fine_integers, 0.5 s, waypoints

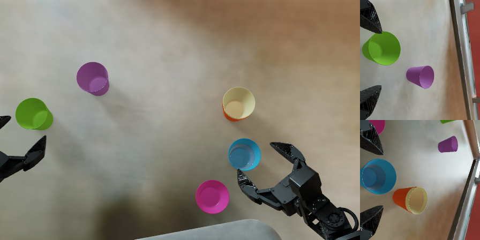R 301 -142 116, 58 54 -61, 68 -73 0, 92. L 323 382 116, 73 -31 -61, -39 -92 0, 92. Camera 186 16 1046, 19 2 -98, 9 -100 0
30149,-14182,11637,-23793,-9438,-11741,9158,32279,38191,11635,26190,-5269,12950,9239

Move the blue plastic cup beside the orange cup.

28475,-14696,11270,-23603,-9706,-11650,9236,32998,40179,11424,25944,-5967,12651,9240
